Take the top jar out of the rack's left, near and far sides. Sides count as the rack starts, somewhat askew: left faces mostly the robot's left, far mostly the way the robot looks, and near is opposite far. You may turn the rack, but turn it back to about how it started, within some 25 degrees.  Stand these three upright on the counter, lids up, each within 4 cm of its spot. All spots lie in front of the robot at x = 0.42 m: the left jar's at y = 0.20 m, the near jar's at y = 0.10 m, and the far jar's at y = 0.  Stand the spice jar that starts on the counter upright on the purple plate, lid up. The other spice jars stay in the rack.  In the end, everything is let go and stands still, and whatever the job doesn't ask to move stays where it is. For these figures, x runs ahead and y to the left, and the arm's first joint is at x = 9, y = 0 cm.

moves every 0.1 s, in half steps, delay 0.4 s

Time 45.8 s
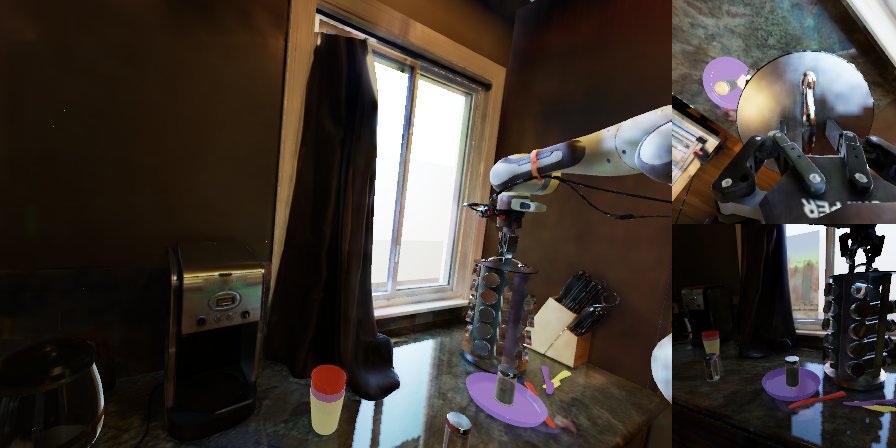C505 R639540475499600499534501594057e641473355

R496490497
R497494495
R495496493
R497498493
R497498493
R499500494
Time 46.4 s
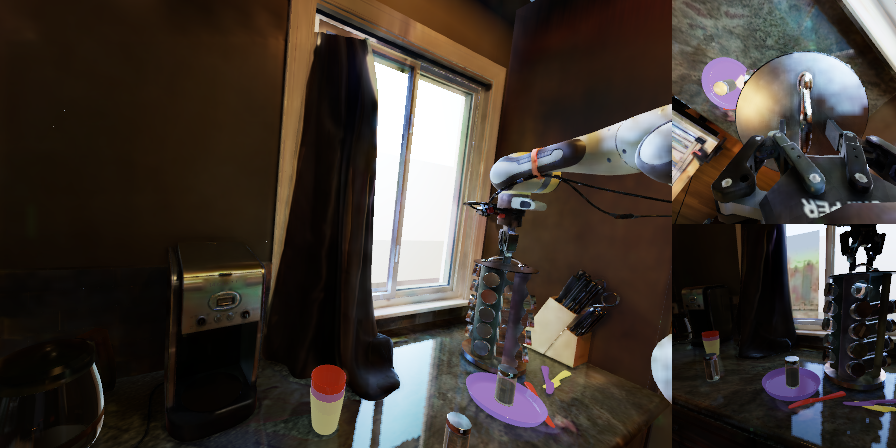C505 R639538476499600500535500594057e641473355

R499502494
R499502494
R499502496
hold
hold
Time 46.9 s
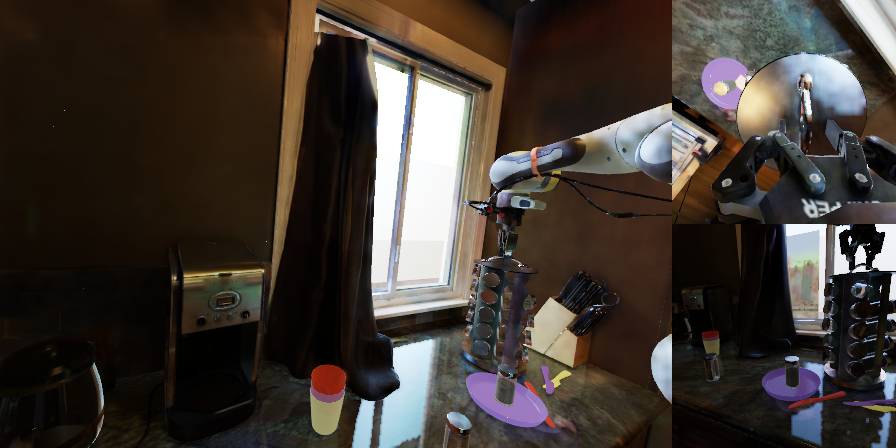C505 R639538476500600500535500594057e640472355

hold
R500500498500500502460
R503500496500500502460
R503502496500500502460
R505502497500500500460
R507500497500500500466
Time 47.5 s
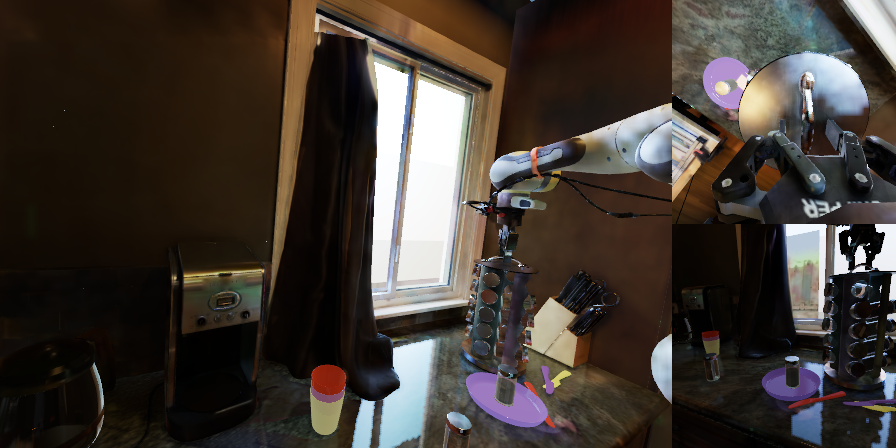C505 R639538476500600500535500594055e640472355

R507500497500500500476
R507500497500494500484
R507500497500486500484
R507500497500470500484
R507500497500456500490
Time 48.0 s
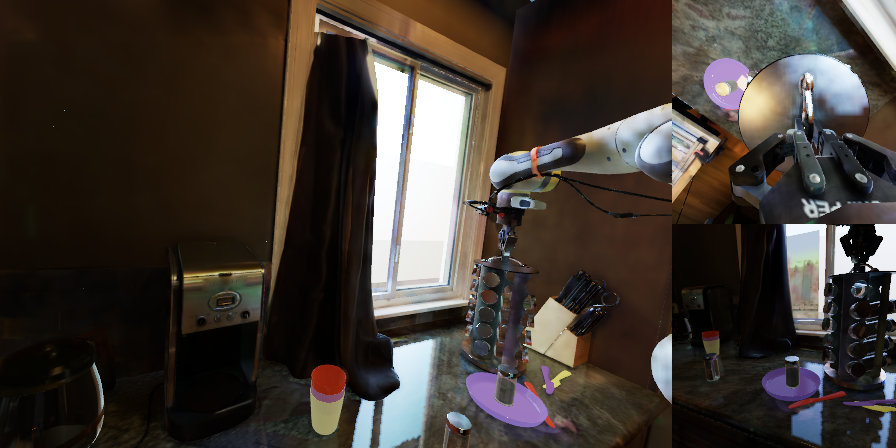C505 R639538476499600500535501594017e640472355

R505500497500436500490
R505500497500424500490
R507500497500412500490
R507500497500406500490
R506500499500404500490
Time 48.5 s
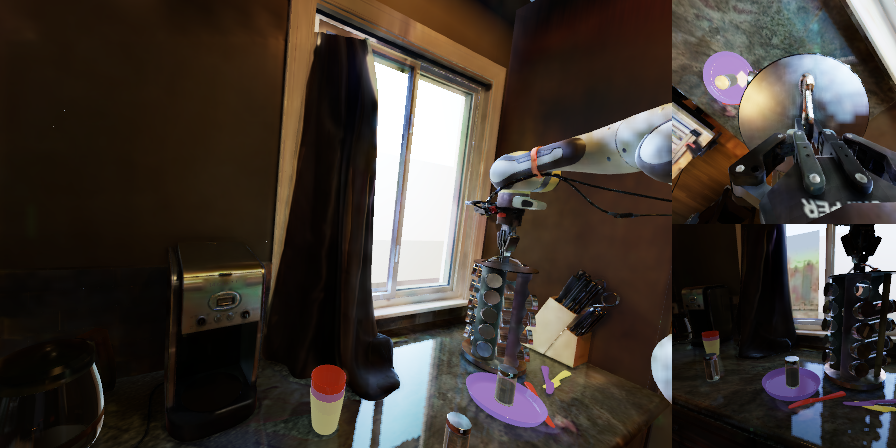C505 R639538475499600500522501598017e640472355

R506500499500402498490
R506500501500404498490
R506500501500404498490
R506500501500412498490e505504505
R505500503500418498490e503504505
